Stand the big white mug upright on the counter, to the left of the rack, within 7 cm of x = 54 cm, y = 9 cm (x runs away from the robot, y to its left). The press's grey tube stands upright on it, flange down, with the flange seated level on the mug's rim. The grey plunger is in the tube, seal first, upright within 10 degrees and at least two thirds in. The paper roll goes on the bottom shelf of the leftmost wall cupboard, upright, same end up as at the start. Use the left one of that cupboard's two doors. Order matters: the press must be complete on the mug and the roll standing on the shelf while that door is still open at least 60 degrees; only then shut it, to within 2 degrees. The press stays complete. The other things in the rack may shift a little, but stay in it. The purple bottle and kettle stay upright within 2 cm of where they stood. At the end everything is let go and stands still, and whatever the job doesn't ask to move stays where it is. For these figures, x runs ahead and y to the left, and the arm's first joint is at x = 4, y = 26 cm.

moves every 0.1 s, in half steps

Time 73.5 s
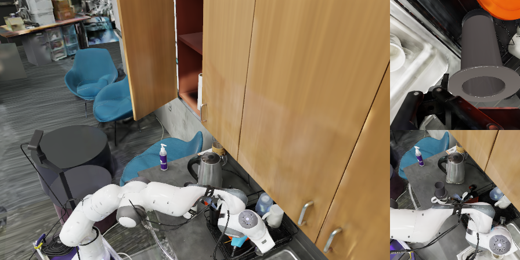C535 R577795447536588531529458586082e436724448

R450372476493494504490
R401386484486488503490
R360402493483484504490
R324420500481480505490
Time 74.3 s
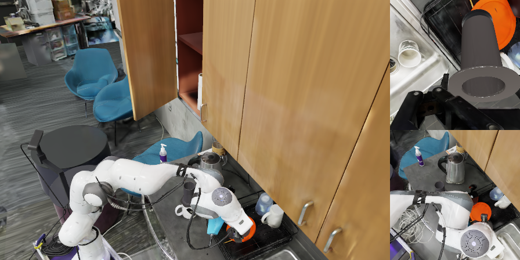C535 R548767444532591527514467593082e410698452

R297420505478480504490
R306410507478480504490
R314402507478480502490
R325392510478480502490
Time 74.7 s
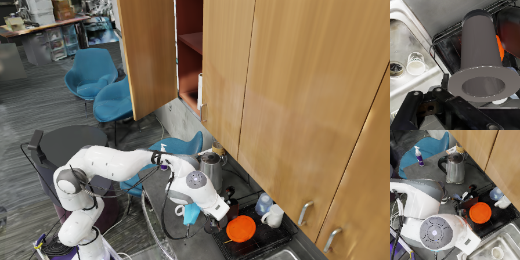C535 R520752446528594521502477597082e384688459

R334388512477480500490
R351390532477480500490
R364396549477480500490
R395424583479482499490e393506519
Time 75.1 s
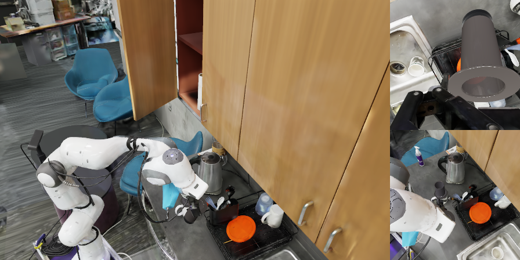C535 R501738450526595516492485599082e366687464

R422448607481482499490e417508513
R457480623484488500490
R482500624488494501490
R501512624488498501490
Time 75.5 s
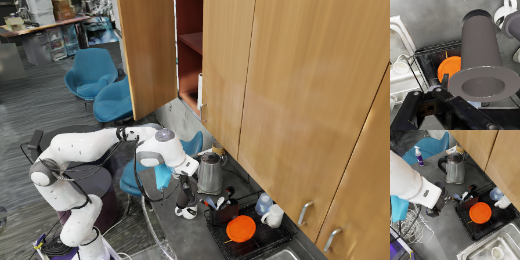C535 R491734472524596512480493598082e356688467

R514516620489500499490
R526516619491500496490
R535514619491502496490
R539514620493502496490
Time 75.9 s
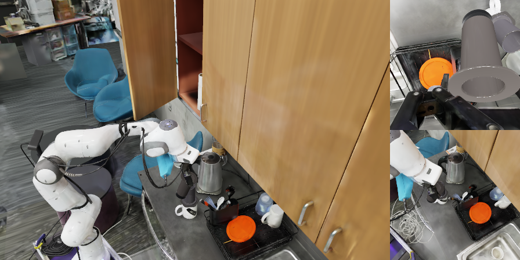C535 R491738491522597509476496597082e358688469

R542512623492502494490
R545508627492500494490
R546506631492500494490
R547504626495500495490
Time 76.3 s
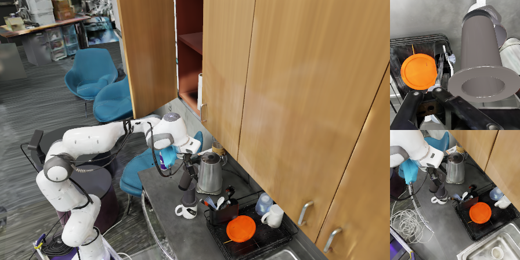C535 R493743508522597506473500596082e363687470

R547504620497500495490
R544514584
R540524552499504494490
R535524524501506496490
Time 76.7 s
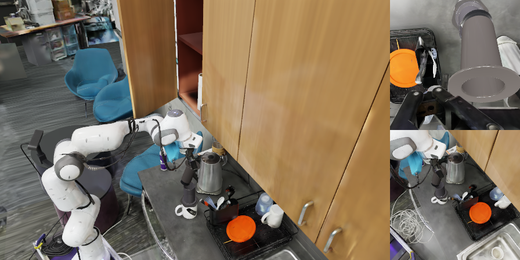C535 R496748522522597505470502595082e370687471

R530520511500508494490
R525508508500508494490
R518498506500508492490
R516488506500508492490
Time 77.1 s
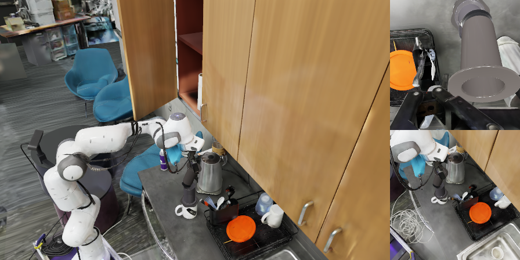C535 R497753523521598505470502595082e373687471

R514484507500508492490
R514484507500508492490
R514484507500506492490
R512486505500506494490
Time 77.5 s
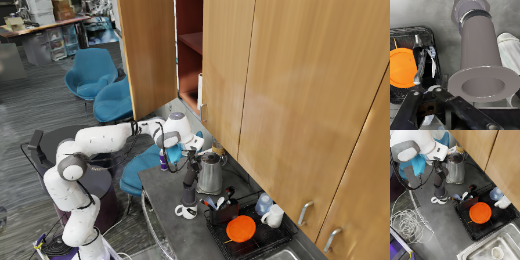C535 R498752524523597505472502596082e373687471

R509488502
R506490499
R503492497
R501496498
